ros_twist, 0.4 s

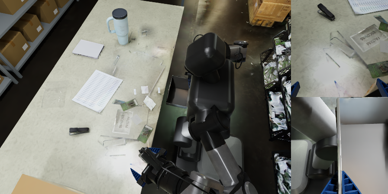R 44 -247 -90, 0 78 -63, 100 -1 -1, 3. L 240 411 234, 73 -32 -60, -40 -92 0, 101. Camera 183 570 1021, 12 -50 -86, -97 -24 0

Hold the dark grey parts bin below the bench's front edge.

right_twist: {linear: {x: 0.040, y: 0.200, z: -0.034}, angular: {x: -0.04, y: 0.09, z: 0.04}}
right_gripper: {position: 0.000}
left_twist: {linear: {x: 0.000, y: 0.000, z: 0.000}, angular: {x: 0.00, y: 0.00, z: 0.00}}
left_gripper: {position: 0.101}
